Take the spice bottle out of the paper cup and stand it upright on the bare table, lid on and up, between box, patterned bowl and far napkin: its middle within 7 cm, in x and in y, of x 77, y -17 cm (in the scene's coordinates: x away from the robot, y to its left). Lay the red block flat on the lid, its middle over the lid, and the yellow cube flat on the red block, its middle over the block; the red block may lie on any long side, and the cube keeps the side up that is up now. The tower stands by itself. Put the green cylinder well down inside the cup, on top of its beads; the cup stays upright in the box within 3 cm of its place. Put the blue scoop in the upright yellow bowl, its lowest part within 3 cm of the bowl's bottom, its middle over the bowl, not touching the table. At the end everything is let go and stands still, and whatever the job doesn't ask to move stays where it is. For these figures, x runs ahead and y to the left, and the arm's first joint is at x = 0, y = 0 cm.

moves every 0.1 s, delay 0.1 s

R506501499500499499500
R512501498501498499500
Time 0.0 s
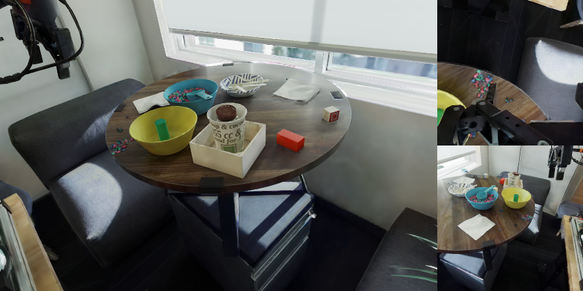C536 R405539383471596502418474550089e347453292

R529503496502496497500
R546504494503494495500
R568506491504491493500
R583508489505489492500
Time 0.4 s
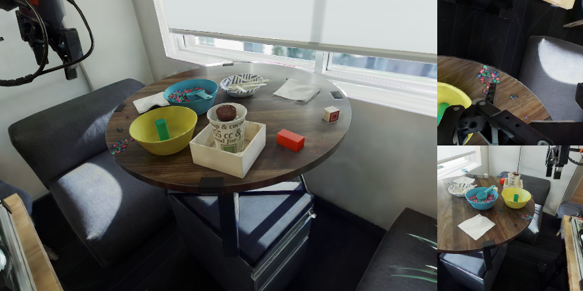C536 R411540382473596503415475547089e349453293

R592509488505488492500
R596510488505487492500
R597510489505486491500
R598510489504486490500
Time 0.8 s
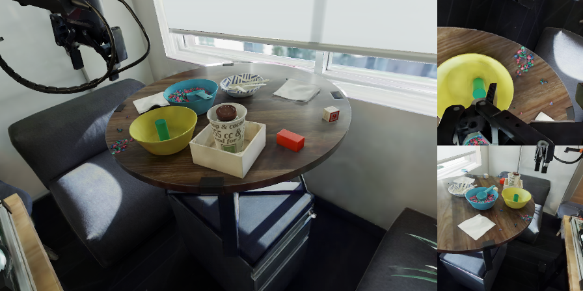C536 R435543378480598507409479536089e357451300

R597509489504486490500
R597509489503486490500
R593508489502486490473
R589508491502487491473
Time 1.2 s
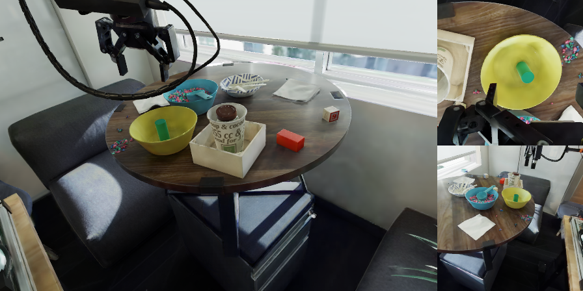C536 R461545374488599510403486522088e367450309

R580507494502488492475
R573507495503489493486
R564507496503491493500
R557507497503492494500
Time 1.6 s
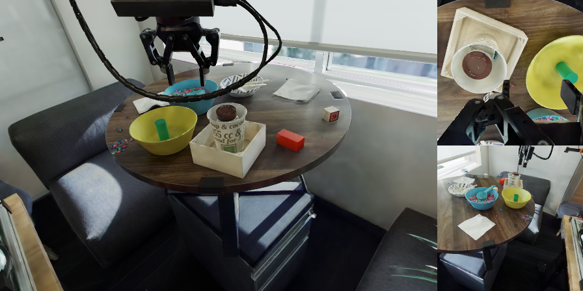C536 R482548371495599511401494511061e378452319

R546509497502493495500
R538510498502494495500
R528509500502496496500
R519508501502497497500
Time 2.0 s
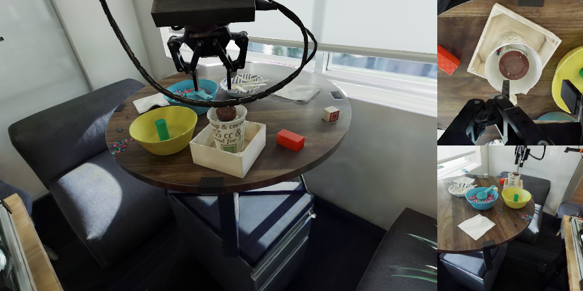C536 R493551370498599512400498505062e385454324

R513504501502498498500
R510500500502499498500
R509498500
R508497500
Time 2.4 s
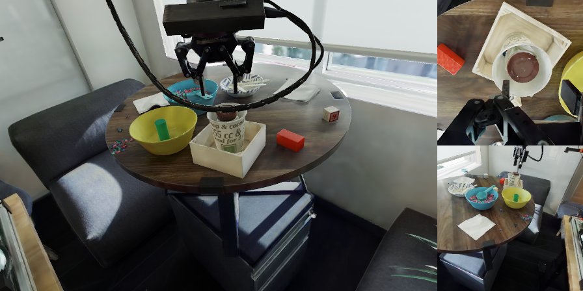C536 R496554370499599512400498503062e387455326

R507497500
R507497500
R506498499
R504499499
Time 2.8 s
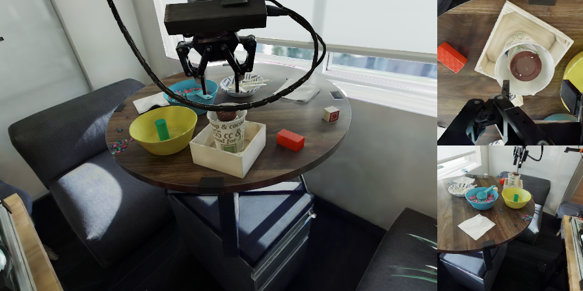C536 R497553370500599513400499503062e387455326

R502500500
hold
hold
hold
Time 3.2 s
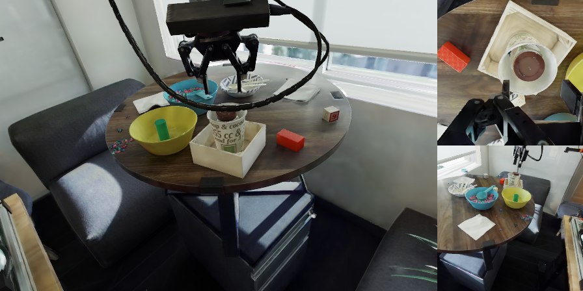C536 R498553370500599514400500503062e387455326

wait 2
R500505501
R500510501
R500521500
R500530499500501500500
R499533498
R498532497500502500500
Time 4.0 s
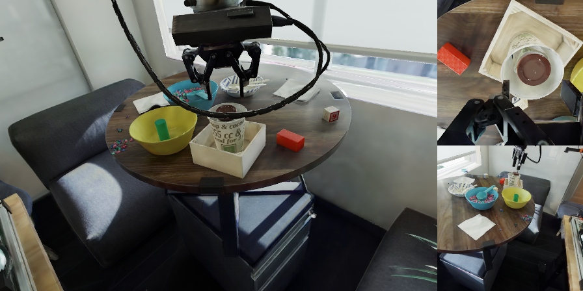C536 R499558370501599514400500503062e389456328

R497523497
R496515497
R495508497
R495504498
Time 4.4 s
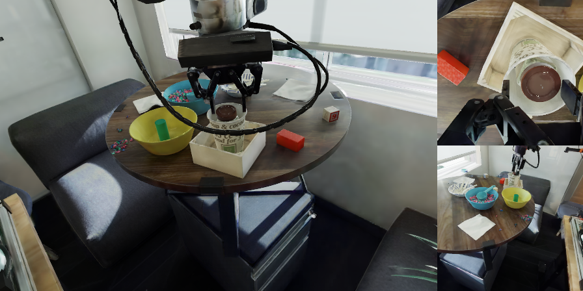C536 R499565370501599513400500505062e391458330

R495502498
R495502498
R494502498
R494502498
R494502498500500500460
R495500499500500500460
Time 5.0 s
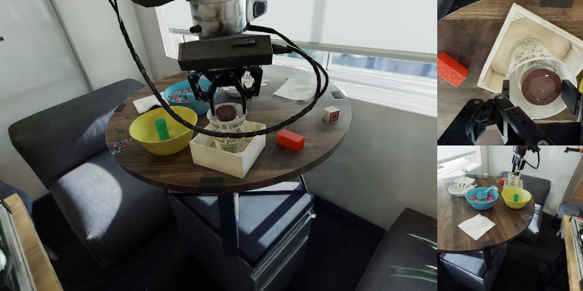C536 R499566369501599513400500505061e391458330

R495499500500500501460
R493501500500500501460
R495502500500500501460
R496502500500500501460
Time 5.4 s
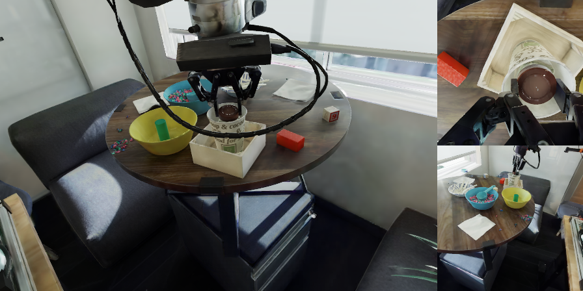C536 R499565369501599514400501505045e390458329

R497502500500500501460
R498502500
R498502500
R499502500
R499502500
R499502500
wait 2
R499498500
R499494500
R499487500
R499480500
R499471500
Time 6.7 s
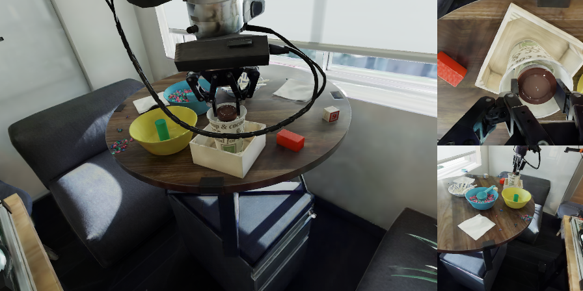C536 R498565369501599514400500505045e390457329

R502461499
R505446499
R507434498
R509425499498501498490
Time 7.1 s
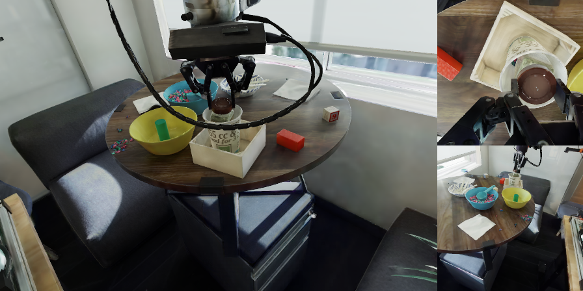C536 R496559370499599515400498504045e388456327

R510420500498500498490
R520422513496495498490
R530425527495491497490
R544455545493487497490
